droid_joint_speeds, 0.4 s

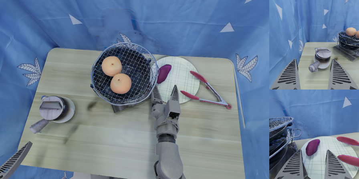R joints -78 0 -13 -101 7 -5 -13, 517 -142 65, 91 0 -41, -6 -99 -13, 86. L joints 130 -4 -27 -129 -20 -12 -24, 230 381 185, 90 0 -44, 0 -100 0, 118. Base. Camera 301 -57 679, 29 8 -95, 10 -99 -5

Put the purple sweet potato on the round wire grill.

[0.36, 0.07, 0.00, 0.46, 0.00, 0.08, 0.01, 0.29, 0.00, 0.00, 0.00, 0.00, 0.00, 0.00, 0.00, 0.00, 0.000, 0.000, 0.000]
